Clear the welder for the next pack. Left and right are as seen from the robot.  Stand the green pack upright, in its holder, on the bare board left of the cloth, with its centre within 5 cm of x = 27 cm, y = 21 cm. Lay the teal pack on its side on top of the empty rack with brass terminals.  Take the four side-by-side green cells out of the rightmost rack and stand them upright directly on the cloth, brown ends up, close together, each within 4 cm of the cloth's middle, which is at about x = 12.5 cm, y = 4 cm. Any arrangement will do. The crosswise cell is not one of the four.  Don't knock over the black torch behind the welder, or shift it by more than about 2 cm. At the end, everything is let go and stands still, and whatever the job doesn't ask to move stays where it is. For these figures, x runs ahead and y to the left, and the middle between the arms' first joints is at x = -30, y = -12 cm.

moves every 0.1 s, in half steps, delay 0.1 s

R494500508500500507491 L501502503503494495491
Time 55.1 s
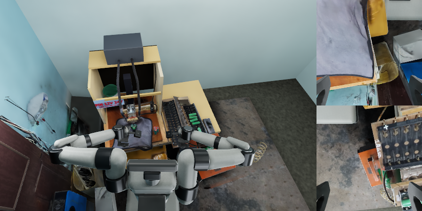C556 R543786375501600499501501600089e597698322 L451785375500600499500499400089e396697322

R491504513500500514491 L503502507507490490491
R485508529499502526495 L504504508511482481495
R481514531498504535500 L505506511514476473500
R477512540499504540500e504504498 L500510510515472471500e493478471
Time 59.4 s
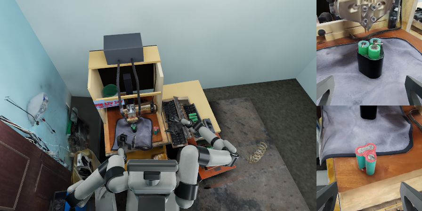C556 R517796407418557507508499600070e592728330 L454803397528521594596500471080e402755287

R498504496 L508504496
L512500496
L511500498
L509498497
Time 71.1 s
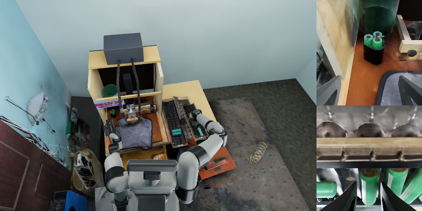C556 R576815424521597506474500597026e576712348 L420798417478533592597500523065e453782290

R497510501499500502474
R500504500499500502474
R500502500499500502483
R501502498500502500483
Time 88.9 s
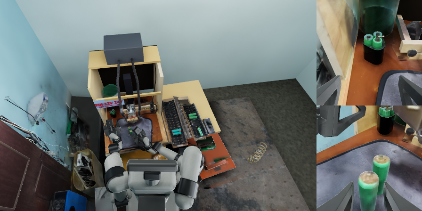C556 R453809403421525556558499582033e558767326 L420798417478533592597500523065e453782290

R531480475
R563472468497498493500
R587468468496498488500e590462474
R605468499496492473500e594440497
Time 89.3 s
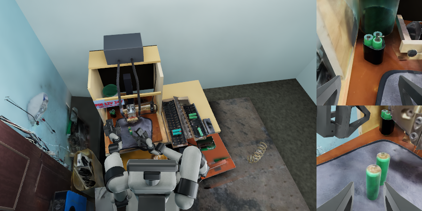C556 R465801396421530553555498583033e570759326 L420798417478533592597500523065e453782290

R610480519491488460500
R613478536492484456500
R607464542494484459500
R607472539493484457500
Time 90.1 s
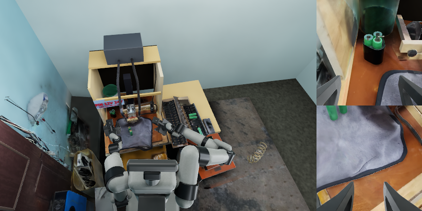C556 R503793406442576530531487594033e589727334 L420798417478533592597500523065e453782290

R612488549493484457493
R611492547492486456495
R605494545490486457500
R602496550492484458500
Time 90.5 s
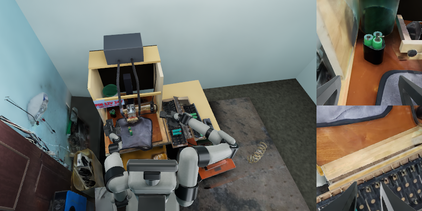C556 R527792416466592518515486598026e588715338 L420798417478533592597500523065e453782290

R596496551492482458500
R594500550491482460500
R592502553493484461500
R595506553491484460500
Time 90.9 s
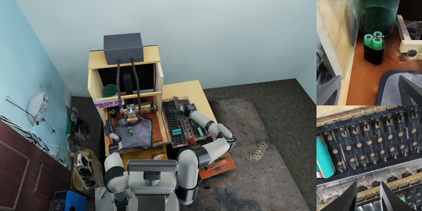C556 R548793426493599510500490600026e583710344 L420798417478533592597500523065e453782290

R593508551489482459500
R582520546490484464500
R569532540493486471500
R539542521496492485500
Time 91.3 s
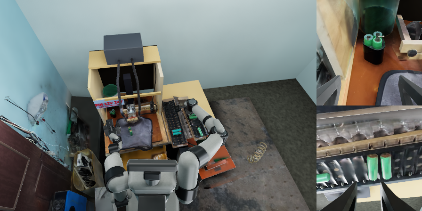C556 R568797436521598504488498599026e575712351 L420798417478533592597500523065e453782290

R511548505
R500540500
R502526501
R503510502
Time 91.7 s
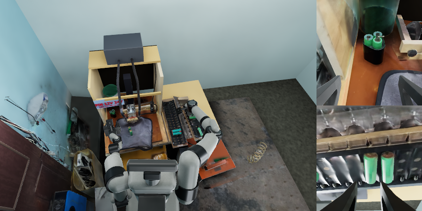C556 R569803436521598503487500599026e572715353 L420798417478533592597500523065e453782290

R502502504
hold
hold
R506518502
R511532502
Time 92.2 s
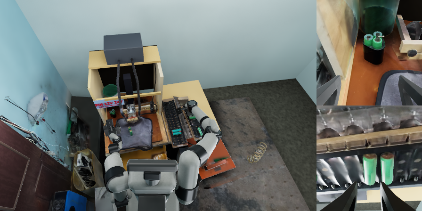C556 R569804437521598504487499599026e571716353 L420798417478533592597500523065e453782290

R509546497
R507550497
R503542499
R502534501
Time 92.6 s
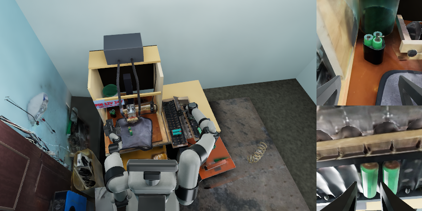C556 R572813436521598503487500599026e568721354 L420798417478533592597500523065e453782290

R499522502
R500516500
R499508502500498500475
R500504500500498500475
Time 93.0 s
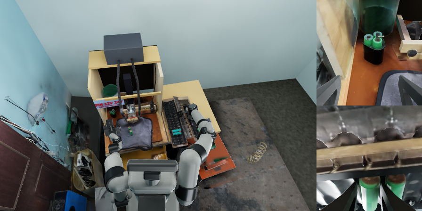C556 R572816437522598503487500599017e567723355 L420798417478533592597500523065e453782290

R498502499499500502484
R500502500500500500484
R500502500500500500484
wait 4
R504480501
R510458500
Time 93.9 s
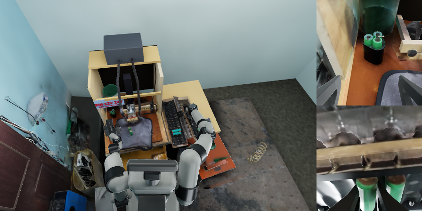C556 R571815436521598503486500599017e569720354 L420798417478533592597500523065e453782290

R490430490502504508490
R476402486506508516490
R445418470509512526490
R432446454511518534490
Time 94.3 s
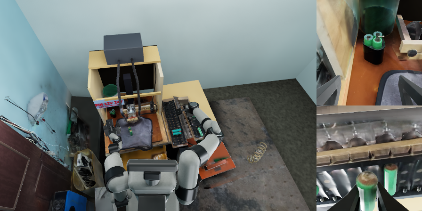C556 R563801433508599506491495599017e577715349 L420798417478533592597500523065e453782290

R422468444510518538490
R422476440507518536490
R422476444507518536490
R415476447507518539490
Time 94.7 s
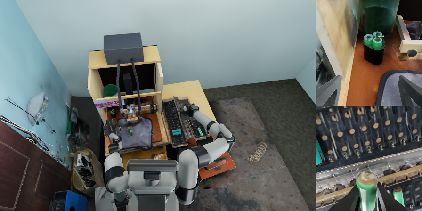C556 R544795423481597514505487599017e586711341 L420798417478533592597500523065e453782290

R416482453509518540490
R419482459510518538490
R418490461507518539490
R414494463507518539490
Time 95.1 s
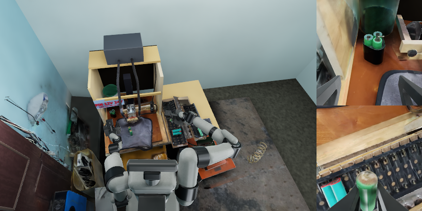C556 R525791414456586525522484596017e591714335 L420798417478533592597500523065e453782290

R410496468507518539490
R405498469508516542490
R405502476510514543490
R401504478508514542490
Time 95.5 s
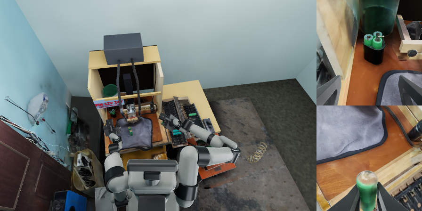C556 R507791409437568537538485591017e591725332 L420798417478533592597500523065e453782290

R399508482508516542490
R396506485510516543490
R398510486508514544490
R406514489508516542490
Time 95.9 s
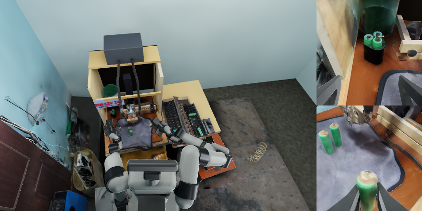C556 R485794406424541550553494585017e582744329 L420798417478533592597500523065e453782290

R406526499507514532490
R403534507505510525490e414594487
R414538516503504514490
R425538521500500507490
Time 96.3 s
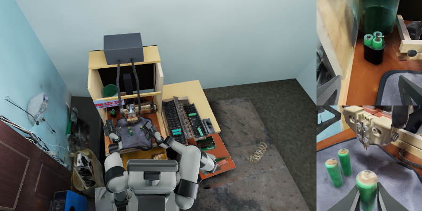C556 R468803408423530556559499581017e569759328 L420798417478533592597500523065e453782290

R443528519
R456514518
R470506511
R481508506
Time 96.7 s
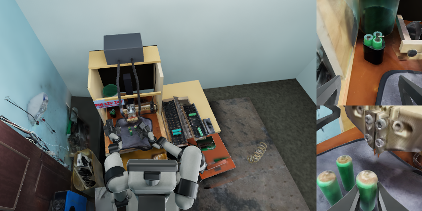C556 R460808411422529556558499581017e560764330 L420798417478533592597500523065e453782290

R491500503
R496496502
R499494502
R499494502
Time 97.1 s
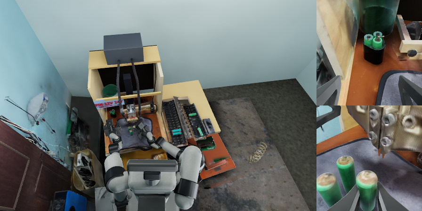C556 R460808411422529556558500581017e558765330 L420798417478533592597500523065e453782290

R499494502
R499494502
R499496502
R501496503
R499502502
R500506500
R500506500502500501518
R501506498500500500518
R501506498498500499515
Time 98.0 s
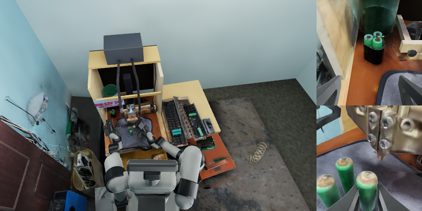C556 R460808411422528556558499581032e558765330 L420798417478533592597500523065e453782290

R501506498
R501504498
R501504498
R501504498
R516494487
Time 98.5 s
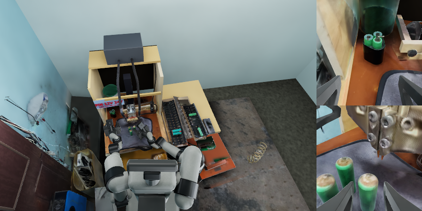C556 R460807411422528556558499582033e561764329 L420798417478533592597500523065e453782290

R533480476
R562470465499498494500
R583468460497496486500
R599470483496490471500
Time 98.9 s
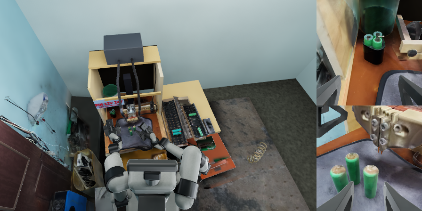C556 R472801405422534553555497583033e572756329 L420798417478533592597500523065e453782290

R601476504495484461500
R601474515495482458500
R597474513492482458500
R596476512492480458500
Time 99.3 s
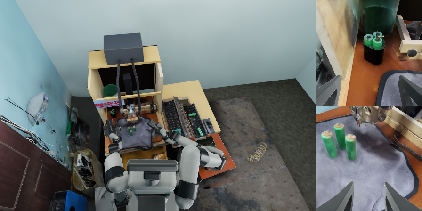C556 R492797407430558541542487590033e585739332 L420798417478533592597500523065e453782290

R596476515495480458500
R595480521495480458500
R595484524493480457500
R598488533493482457495
